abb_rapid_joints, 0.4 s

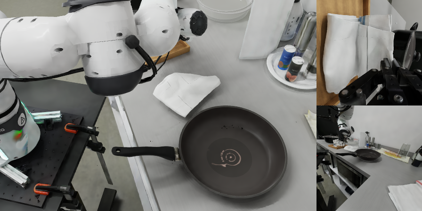R joints -8 70 60 -114 4 153 -16, 582 -277 118, 65 56 -52, 37 36 86, 9. Camera -423 -513 870, 62 13 -77, 21 -98 0
MoveAbsJ [-7.9,70.1,60.3,-113.7,4.4,152.8,-16.1], vmax, fine, tool0;
g_MoveTo 9.3;

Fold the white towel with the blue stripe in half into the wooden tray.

MoveAbsJ [-7.7,63.4,54.5,-115.6,2.8,151.8,-14.7], vmax, fine, tool0;
g_MoveTo 0.0;
